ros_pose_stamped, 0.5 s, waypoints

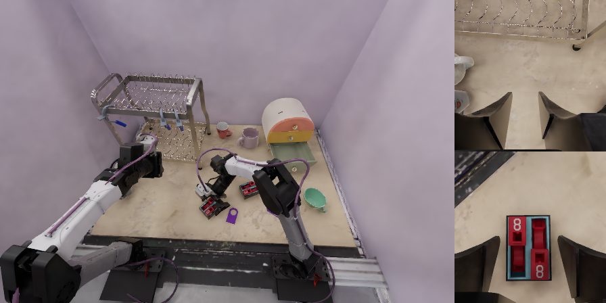R 213 52 38, -60 56 -58, 68 73 0, 86. L 318 277 167, 75 -1 -66, -1 -100 0, 38. Camera -91 -47 801, 63 4 -78, 4 -100 -1
right_pose: {position: {x: 0.2133, y: 0.0518, z: 0.0377}, orientation: {x: -0.327, y: -0.826, z: -0.170, w: 0.427}}
right_gripper: {position: 0.0857}
left_pose: {position: {x: 0.3181, y: 0.2774, z: 0.1669}, orientation: {x: 0.910, y: -0.007, z: 0.414, w: 0.001}}
left_gripper: {position: 0.0384}

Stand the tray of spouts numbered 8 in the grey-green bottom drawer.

right_pose: {position: {x: 0.2131, y: 0.0520, z: 0.0379}, orientation: {x: -0.327, y: -0.825, z: -0.170, w: 0.428}}
right_gripper: {position: 0.0505}
left_pose: {position: {x: 0.3180, y: 0.2773, z: 0.1669}, orientation: {x: 0.910, y: -0.007, z: 0.414, w: 0.001}}
left_gripper: {position: 0.0376}
